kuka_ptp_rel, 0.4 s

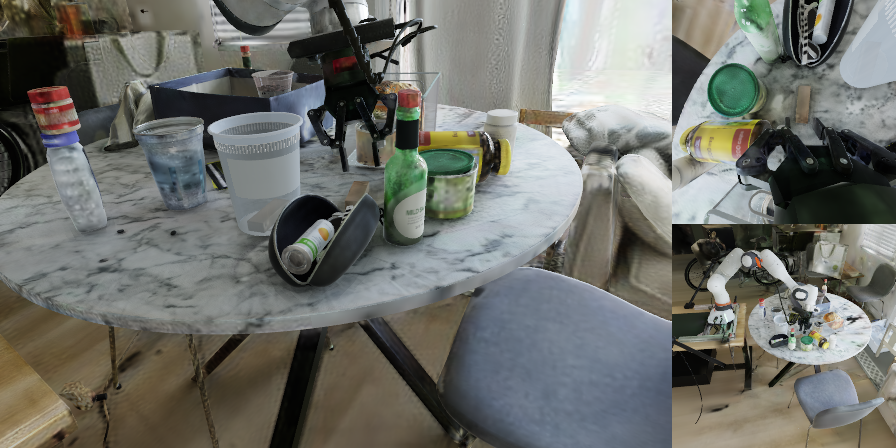R joints -7 45 -16 -90 -12 127 -39, 604 -300 46, -23 -31 -92, -48 86 -17, 42. Camera 98 -650 262, 69 56 -46, 60 -80 -6

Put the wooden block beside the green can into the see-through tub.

PTP_REL {A1 -0.05, A2 0.18, A3 0.02, A4 0.02, A5 0.00, A6 0.17, A7 0.04}
GRIP(41.7)
